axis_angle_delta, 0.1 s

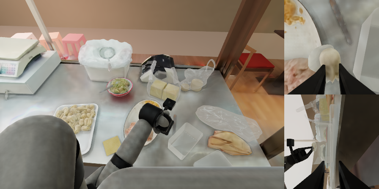R 225 -285 6, 91 41 0, -1 0 -100, 20. L 427 -36 112, 39 -29 -87, -57 -82 2, 19. Base. Camera 65 61 681, 71 0 -71, 0 -100 0

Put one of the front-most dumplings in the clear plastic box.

right position: 0.0 0.0 0.0; rotation: -0.20 -0.98 -0.02 0.1; gripper: 2.2
left position: -0.6 -2.7 0.0; rotation: -0.13 0.55 -0.83 3.8; gripper: 1.7
base: 0.0 0.0 0.0
